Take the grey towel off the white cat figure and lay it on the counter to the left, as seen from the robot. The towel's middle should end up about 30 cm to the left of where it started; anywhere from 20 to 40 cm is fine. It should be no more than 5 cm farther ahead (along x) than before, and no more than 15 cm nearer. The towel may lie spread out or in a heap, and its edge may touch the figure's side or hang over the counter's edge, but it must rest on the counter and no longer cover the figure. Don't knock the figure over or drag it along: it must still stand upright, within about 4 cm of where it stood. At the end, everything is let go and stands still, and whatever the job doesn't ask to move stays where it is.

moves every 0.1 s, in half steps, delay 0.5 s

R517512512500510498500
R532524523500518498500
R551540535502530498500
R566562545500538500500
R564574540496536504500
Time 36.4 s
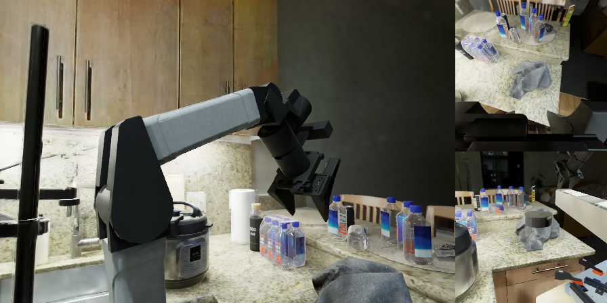C497 R540528373556568546564499423073

R568586543493540505500
R568584541496542504500
R561574536496538502500
R563576536496540502500
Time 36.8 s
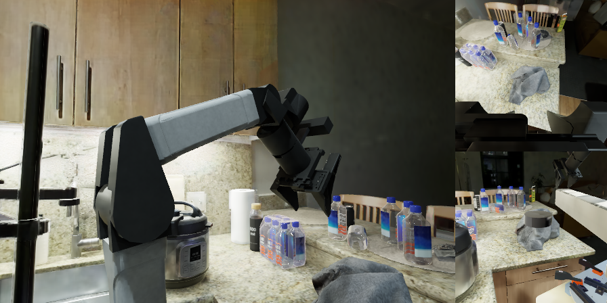C497 R543526376563564545558499419073

R567580539498542502500
R559572536498538502500
R562566540498540500500
R566556543500542496500
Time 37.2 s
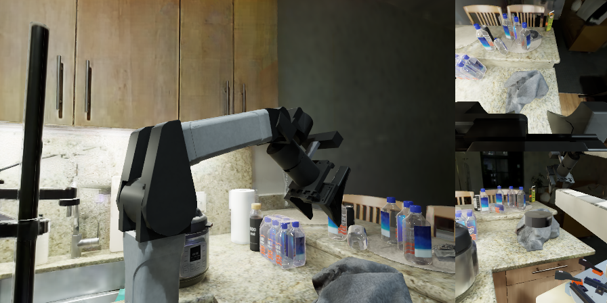C497 R553533383570563534544499410073

R559548538503538494500
R555556534500536498500
R549560529498536500500
R547558529498534500500
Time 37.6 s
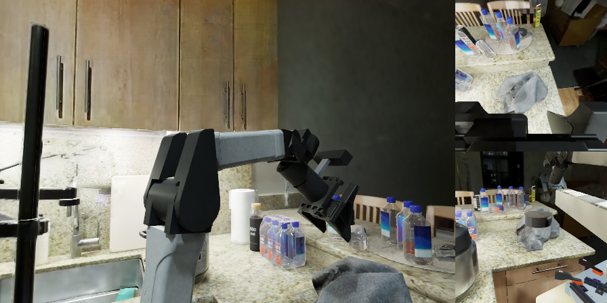C497 R561542389574564521528498404073

R530562519494528503500
R519562512491524505500
R513560507489520507500
R512556505489518507500
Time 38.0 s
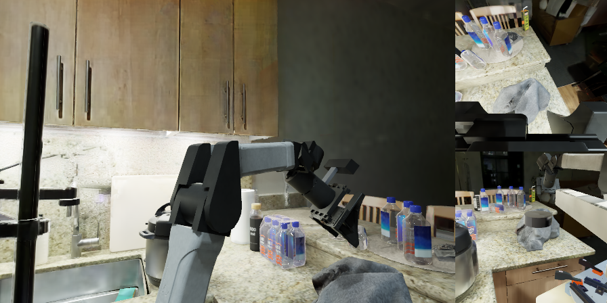C497 R570546395579560510512501401073

R508558503489514509500
R504560502487514511500
R502560502487512511500
R504562504487512511500
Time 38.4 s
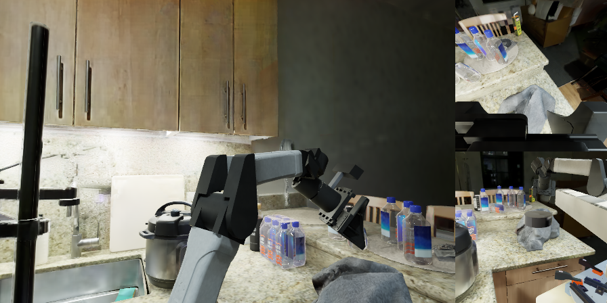C497 R577549400582557502499504400073

R500562502487510511500
R496558500487508511500
R492556495485506511500
R492552495487504511500
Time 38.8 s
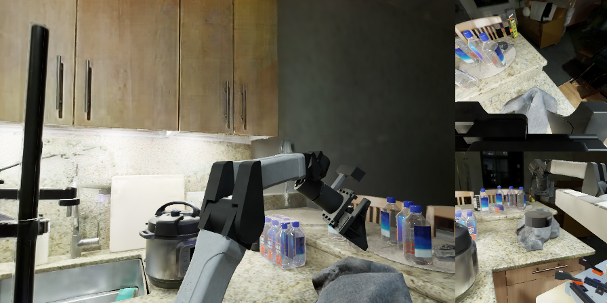C497 R580550401583556497493506400073

R492550497487504511500
R492550497487502511500
R492546497487502511500
R492532497491500507500
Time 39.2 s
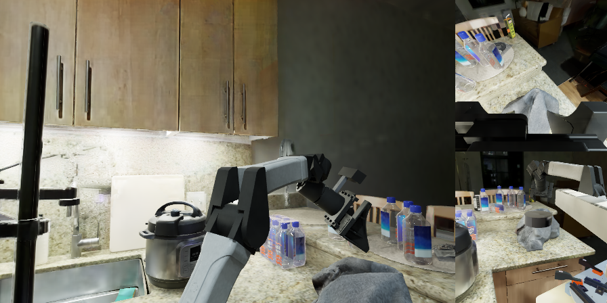C497 R582551402582556495489506401073

R496514498
hold
hold
hold
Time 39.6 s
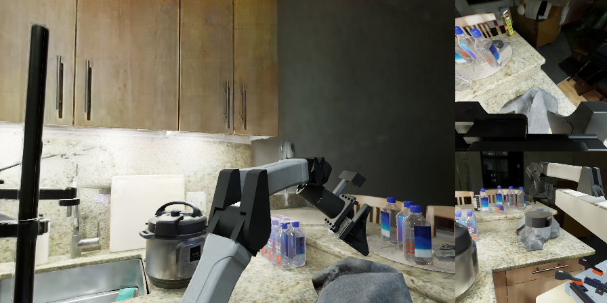C497 R581555402581558492488503401073

R506520497502500502500
R511540495501500506500
R519562494503500508500
R524560500507500509500
R528546503512500505500
R530542505514500505500
